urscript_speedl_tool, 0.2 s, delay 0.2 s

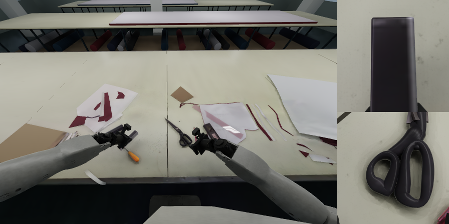R 158 657 281, -45 76 47, 72 0 70, 75. L -275 698 324, 30 85 45, 81 3 -59, 29. Base. Head 0 51. Camera 772, 0 78 63, 100 0 0

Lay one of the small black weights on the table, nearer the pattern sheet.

speedl(in_tool([0.000, 0.000, 0.000, 0.00, 0.00, 0.00]), a=5) # right
rq_move(43) # right
speedl(in_tool([0.123, 0.110, 0.083, 0.52, 0.00, -0.69]), a=5) # left
rq_move(255) # left
set_base([0.000, 0.000, 0.00])
set_head([0.00, 0.00])
